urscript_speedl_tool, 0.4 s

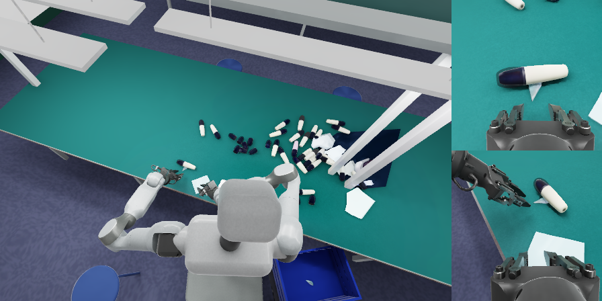R -152 1380 509, -51 74 44, 73 10 68, 29. L -294 1422 626, 32 77 56, 87 0 -50, 43. Camera 1454, 1 87 49, 100 -1 0

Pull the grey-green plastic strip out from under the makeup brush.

speedl(in_tool([-0.025, -0.013, 0.082, 0.01, 0.04, -0.07]), a=5) # right
rq_move(169) # right
speedl(in_tool([0.000, 0.000, 0.000, 0.00, 0.00, 0.00]), a=5) # left
rq_move(135) # left
